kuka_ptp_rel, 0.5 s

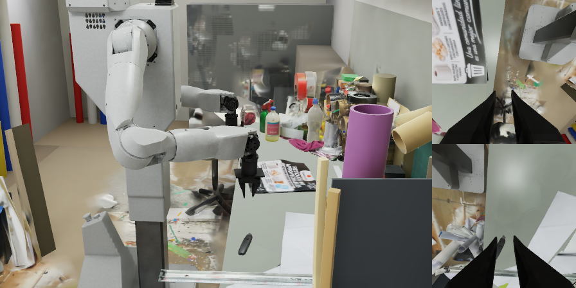R joints -11 -56 38 109 32 -28 79, 426 -283 124, 0 5 -100, 99 13 0, 29. L joints -9 40 -21 -120 -56 42 90, 349 226 116, 2 -5 -100, -99 -14 -1, 29. Torso joints -148. Base. Head 0 52. Camera 401 -1819 878, -6 94 -34, 100 6 0

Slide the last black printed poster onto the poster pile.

R: GRIP(29.9)
L: PTP_REL {A1 -1.22, A2 1.60, A3 0.79, A4 -0.63, A5 1.93, A6 -0.40, A7 -1.12}
L: GRIP(29.9)
